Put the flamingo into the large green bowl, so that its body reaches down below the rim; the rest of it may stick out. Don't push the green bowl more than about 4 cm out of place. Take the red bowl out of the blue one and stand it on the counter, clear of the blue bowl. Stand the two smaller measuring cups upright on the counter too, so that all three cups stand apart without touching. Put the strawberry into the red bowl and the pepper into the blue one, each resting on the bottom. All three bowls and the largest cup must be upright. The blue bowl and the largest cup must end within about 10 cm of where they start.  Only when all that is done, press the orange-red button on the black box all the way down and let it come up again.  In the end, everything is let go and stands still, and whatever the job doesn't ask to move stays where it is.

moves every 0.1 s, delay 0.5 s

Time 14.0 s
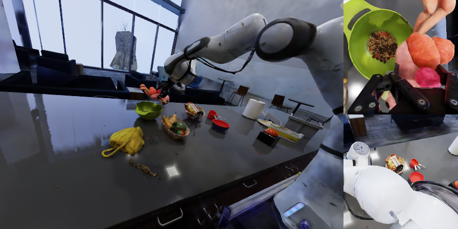C523 R484565465453583530471453583063e578472358

R487500502500506500490
R488499502501506500490
R489498502501506500490
R489497502501506500490
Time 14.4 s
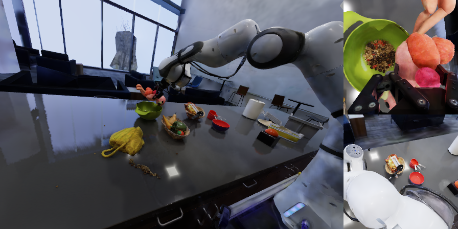C523 R477568466454582533479454586063e573478357

R489497501501505500490
R492495502501504500490
R494494502501503499490
R496492502
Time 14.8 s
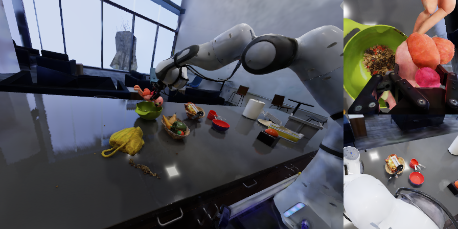C523 R474570466455582534482454587063e571481357

R497491502
R498490501
R498491500
R498492499
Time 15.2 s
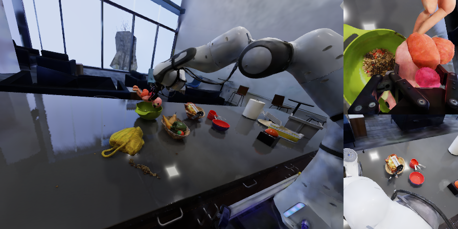C523 R472572466455582535486454588063e569484357

R499495498
R500498498
R502500499
R503501499
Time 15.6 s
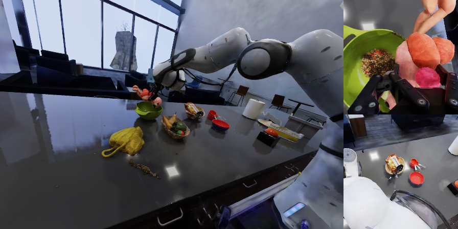C523 R471571467456582537487453587063e569484356

R502500499
hold
hold
hold
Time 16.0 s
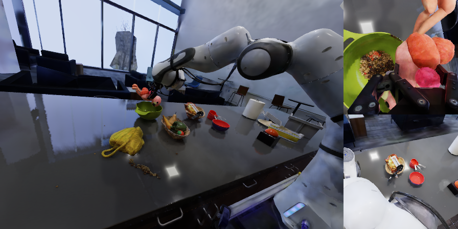C523 R470569466456582538487453587063e568484356

hold
R500508491
R499517483500498501490
R498530478
